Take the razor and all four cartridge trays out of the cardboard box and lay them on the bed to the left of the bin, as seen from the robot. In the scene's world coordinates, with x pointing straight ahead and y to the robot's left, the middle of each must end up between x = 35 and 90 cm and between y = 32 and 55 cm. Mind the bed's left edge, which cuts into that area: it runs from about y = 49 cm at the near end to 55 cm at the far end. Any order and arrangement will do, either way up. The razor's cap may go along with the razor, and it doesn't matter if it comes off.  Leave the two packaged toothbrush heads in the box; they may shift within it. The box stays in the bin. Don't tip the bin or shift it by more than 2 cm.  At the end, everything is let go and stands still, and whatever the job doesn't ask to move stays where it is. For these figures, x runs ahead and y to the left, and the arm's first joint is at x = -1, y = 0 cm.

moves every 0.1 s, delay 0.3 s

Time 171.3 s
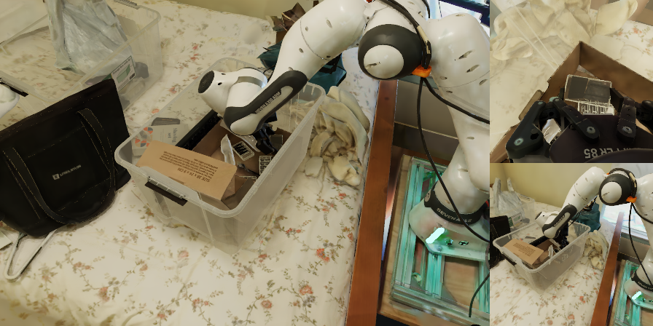C550 R520727464557581511509507401074e568599416

R500496499
R501498501
R502500502
R502501502
R501501501
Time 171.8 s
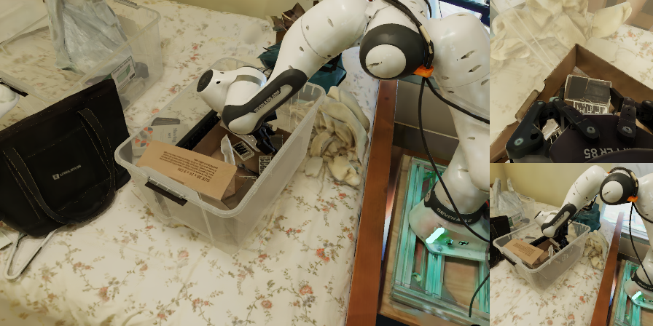C550 R520725462558581510510505401074e568598415

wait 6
R498495500
R496489499
R491474494499498501490
R486460489499497501490
R479445478497493502490
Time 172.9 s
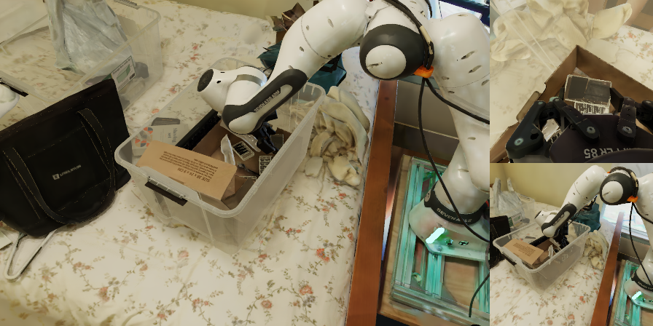C550 R521725462558581510510505401074e568597414

R474435469496490502490
R471433460495486503490
R471434455495484503490
R474441455495484503490
R477447457495484503490
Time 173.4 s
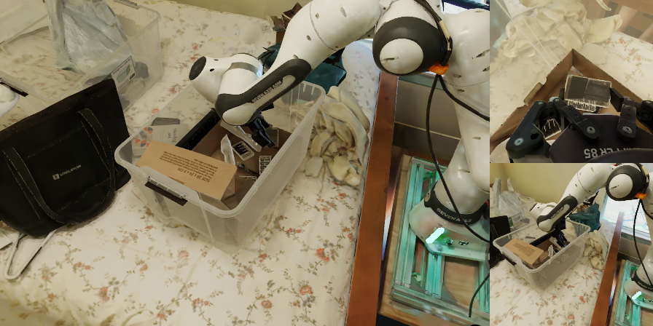C550 R514710456556582512517503402074e572591410

R481456463495486502490
R484463468496487502490
R483463465496486502490
R481461459496484502490
R479459452496482502490
